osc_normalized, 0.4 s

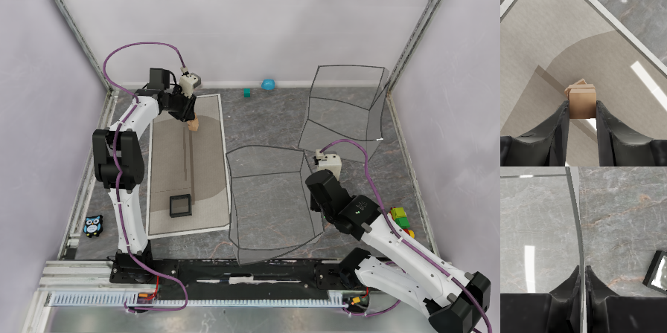R 206 -198 145, 74 6 -68, 9 -100 1, 3. L 533 221 91, 53 -44 -73, -63 -78 2, 24. Camera -167 -24 966, 49 2 -87, 3 -100 -1

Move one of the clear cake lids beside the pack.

[-0.001, -0.002, 0.098, 0.000, 0.000, 0.000, 1.00, 0.000, 0.000, 0.000, 0.000, 0.000, 0.000, 1.00]
